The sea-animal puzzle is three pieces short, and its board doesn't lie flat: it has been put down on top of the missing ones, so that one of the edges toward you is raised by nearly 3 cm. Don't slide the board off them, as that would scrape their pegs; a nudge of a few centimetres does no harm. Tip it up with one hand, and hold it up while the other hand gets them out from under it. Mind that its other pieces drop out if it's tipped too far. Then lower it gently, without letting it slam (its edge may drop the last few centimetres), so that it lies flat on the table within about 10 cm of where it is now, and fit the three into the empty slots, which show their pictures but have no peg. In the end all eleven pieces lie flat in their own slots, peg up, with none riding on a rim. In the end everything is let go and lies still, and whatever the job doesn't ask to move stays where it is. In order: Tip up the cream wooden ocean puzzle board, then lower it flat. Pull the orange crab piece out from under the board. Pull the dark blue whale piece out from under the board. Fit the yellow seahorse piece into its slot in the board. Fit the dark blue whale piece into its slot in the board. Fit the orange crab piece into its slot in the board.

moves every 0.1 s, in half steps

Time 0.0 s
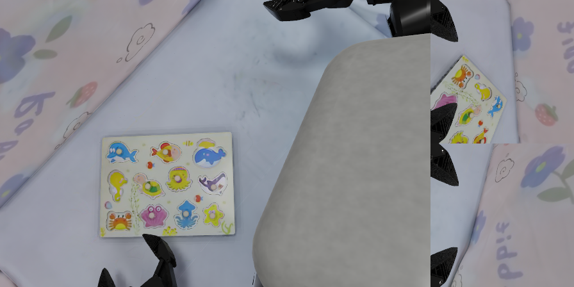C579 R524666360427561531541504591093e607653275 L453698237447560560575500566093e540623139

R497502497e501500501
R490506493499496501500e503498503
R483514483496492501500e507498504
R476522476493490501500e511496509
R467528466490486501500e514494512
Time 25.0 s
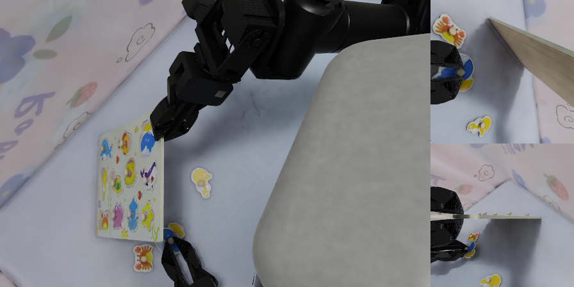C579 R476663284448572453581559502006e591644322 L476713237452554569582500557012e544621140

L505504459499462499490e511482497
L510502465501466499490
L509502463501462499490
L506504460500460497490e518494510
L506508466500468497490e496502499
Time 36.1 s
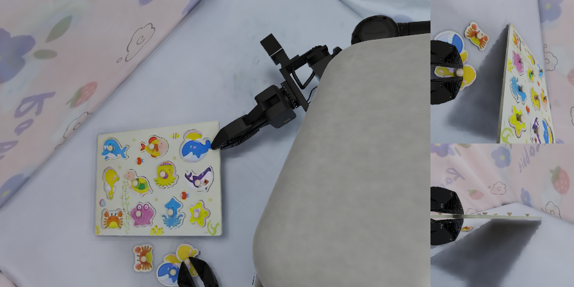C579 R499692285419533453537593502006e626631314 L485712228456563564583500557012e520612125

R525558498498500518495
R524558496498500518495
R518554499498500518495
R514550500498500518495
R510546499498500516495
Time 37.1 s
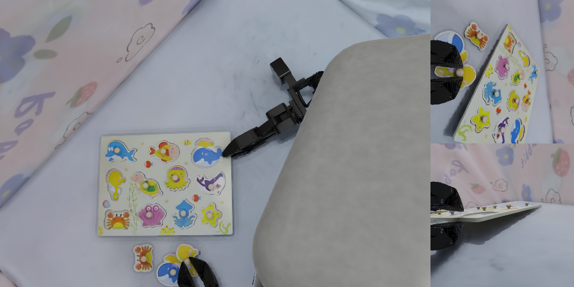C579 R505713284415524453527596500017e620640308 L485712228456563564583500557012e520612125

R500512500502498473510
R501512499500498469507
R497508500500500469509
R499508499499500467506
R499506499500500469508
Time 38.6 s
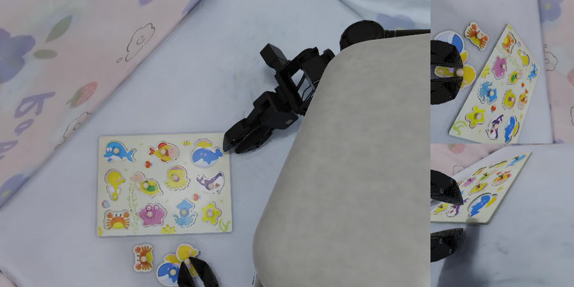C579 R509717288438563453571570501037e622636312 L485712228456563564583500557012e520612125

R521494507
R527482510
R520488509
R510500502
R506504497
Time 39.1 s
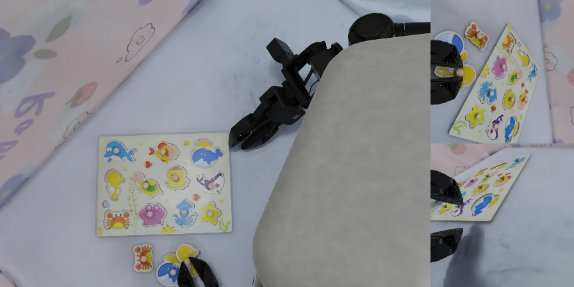C579 R512714289439563453571570501037e625633313 L485712228456563564583500557012e520612125

R506504497
R506504497
R506504497
R504502499
R504502499
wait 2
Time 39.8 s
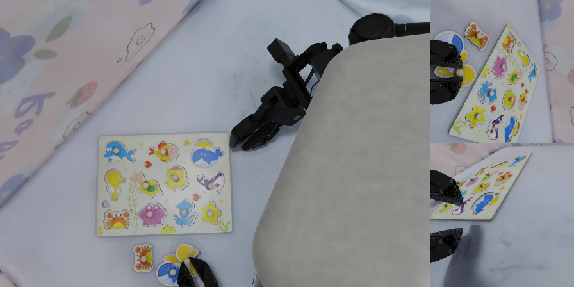C579 R512714289439564453572570501037e625633313 L485712228456563564583500557012e520613125

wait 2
L494500508501502501490e503506503
L480500531503508503490e508520511
L454500559503514506490e517542523
L430496577501516507490e519558534
L413488582501516507490e518568544
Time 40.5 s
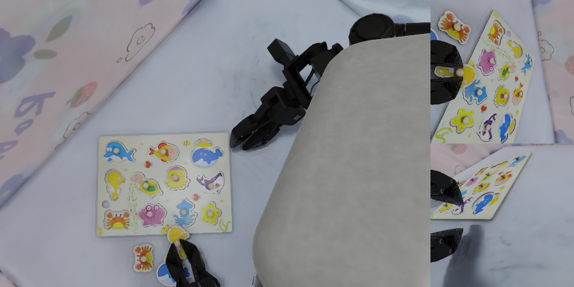C579 R512714289439564453572570501037e625633313 L478714239464562569589501546012e523620130

L406482578501514504490e515572553
L407476565501510501490e512570555
L416472551503506500490e508562554
L432474536501502499490e505548545
L456482521e501530530
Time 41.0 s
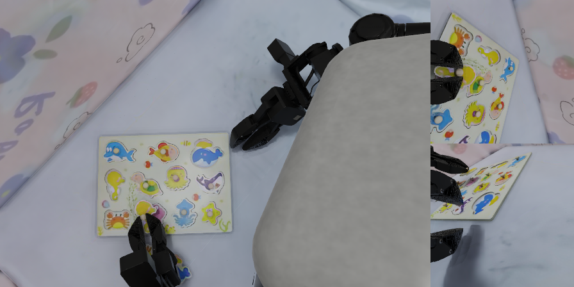C579 R512714289439564453572570501037e625633313 L460710252471563572592500538012e525634141

L477486511e501512513
L493496504
L497496503
L497498503
hold
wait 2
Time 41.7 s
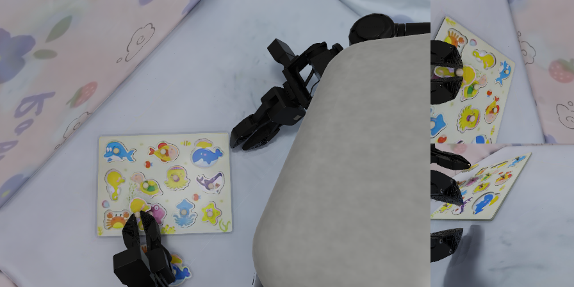C579 R512714289439564453572570501037e625633313 L459709253470563572592500539012e525636143

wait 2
R500496506500504500500 L490502510500502500490
R500490511500510500500 L481504518500506500490
R500480523500520500500 L466508533500510500490
R500474525500528500500 L454514545500512500490
R501480518500522500500 L458508538501510501490
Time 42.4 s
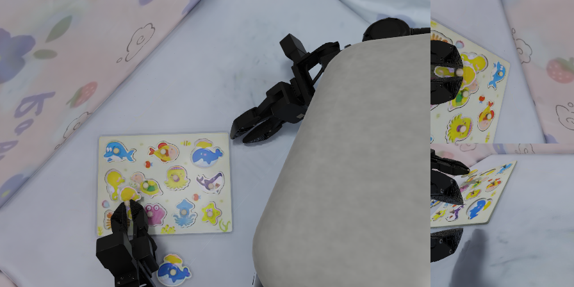C579 R512711293433564463572569492037e631630310 L451711259475563574595500532012e516642147

R503478514499520501500 L464510532501508501490
R500476523499522501500 L468514531500508500490
R501478518499520501500 L468512531500506500490
R500484517499516501500 L476510524500506500490
R498486516500516500500 L484510515
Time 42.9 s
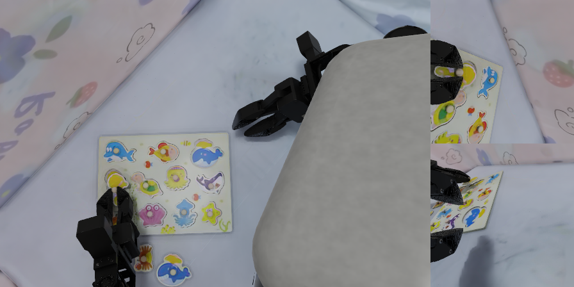C579 R513706298428564474569570480037e636627304 L444714266479562575596500527012e507647153

R498484518500518500500 L487510513
R501484513500514500500 L491510511
R501490513500512500500 L493508510
R500492511500510500500 L496508507500502500490
R500494508500508500500 L497504506
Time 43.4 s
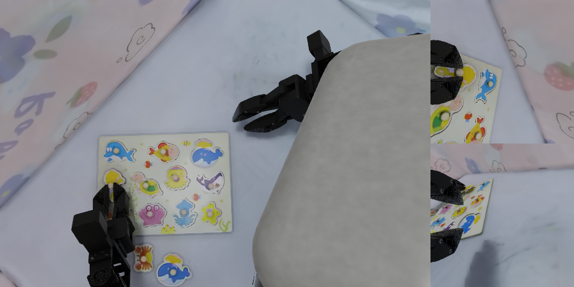C579 R513703300425564481566570473037e639626300 L442716268480562575596500526012e504649155

R501494510500508500500 L497504503
R501492510500508500500 L497506503
R500492511500510500500 L497508503
R500494508500506500500 L499504504
R501498504 L500502503
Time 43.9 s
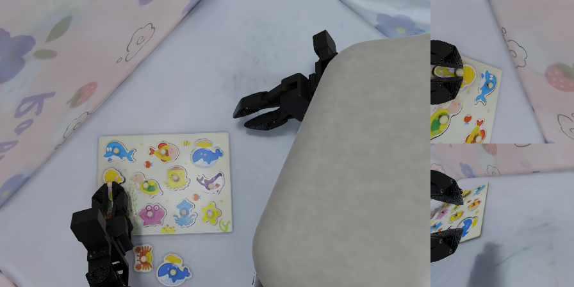C579 R513702302424564486564570469037e640625297 L441717269480562575597500526012e504649156

R500500503
hold
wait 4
L501504499
L501508496
L501508496
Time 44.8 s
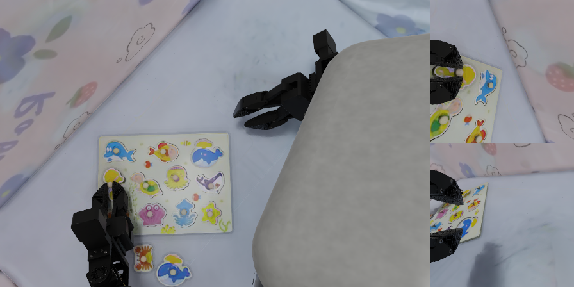C579 R513702302424564486565570469037e640625297 L441717269480562576597500526012e504649156

L503508497
L501506499
L501504499
L501504499
hold
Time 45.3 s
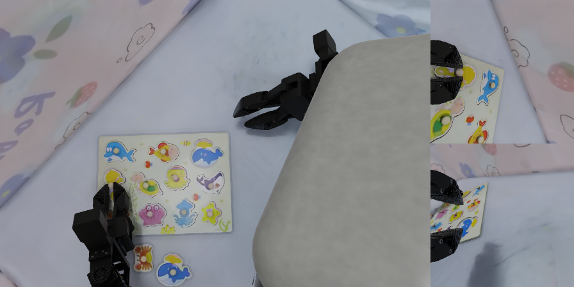C579 R513702302424564486565570469037e640625297 L441718269480562575597500526012e504649156

L501504499
L500504500
L500504500
hold
hold
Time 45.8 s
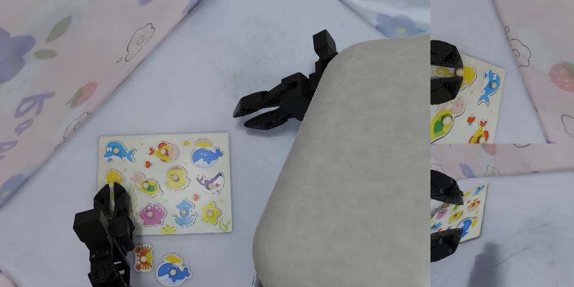C579 R513702302424564486564570469037e640625297 L441719269480563575597500526012e504649156

hold
L500500500500500500515
L500500500500500500515
L500500500500500500513
L500500500500500500505
hold
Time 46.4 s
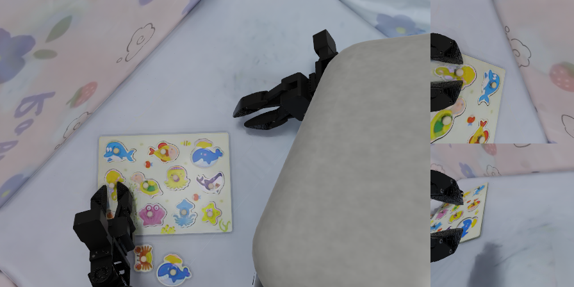C579 R513702302424564486564570469037e640625297 L441719269480563575597500526025e504649156

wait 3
L501496499
L501490499
L504482490
L506476483
L520480464
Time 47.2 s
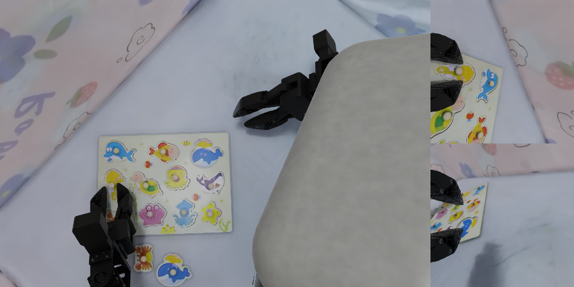C579 R513702302424564486564570469037e640625297 L443715267480562576597500526025e506647153

L533484448503498500500
L543496436503498500506
L543502433503498500506
L542504437501498501505
L541504436501496501505
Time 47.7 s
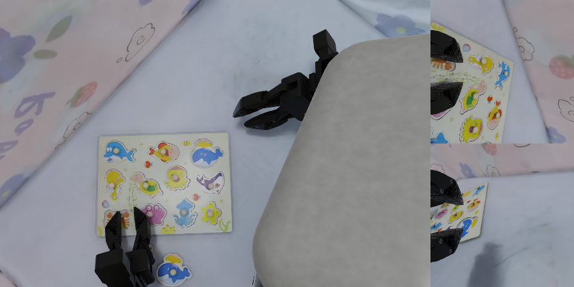C579 R513702302424564486564570469037e640625297 L453714253478559578596500527031e516638142

L543504436
L542506437501498499500
L541504438503498500505
L542506434503496500500
L542508434
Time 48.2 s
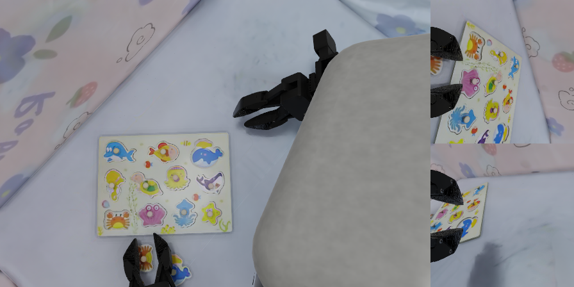C579 R513702302424564486564570469037e640625297 L463713239476556580596500529037e526627135

L542508434500496500500
L542506434
L542508434500498500500
L522506459
L519508465499498499506
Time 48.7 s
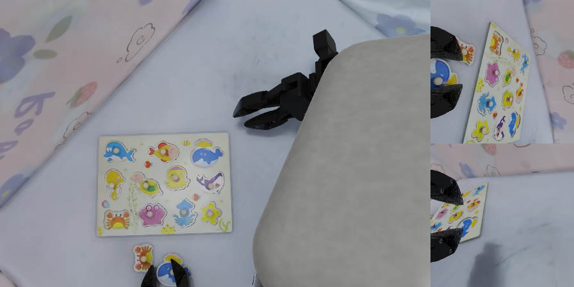C579 R513702302424564486564570469037e640625297 L472714227475554580595500530038e532618132

L520500469501498501506
L525506462500498500505
L519504468e499482490
L513504473e495484489
L513502482
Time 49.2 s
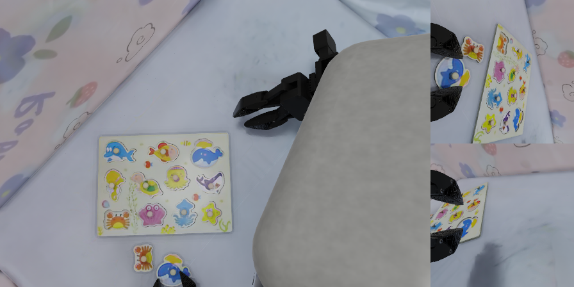C579 R513702302424564486564570469037e640625297 L476714220474554580595501531043e533615130

L512502486501498499500
L509502486
L510504485
L510502485
L509500486
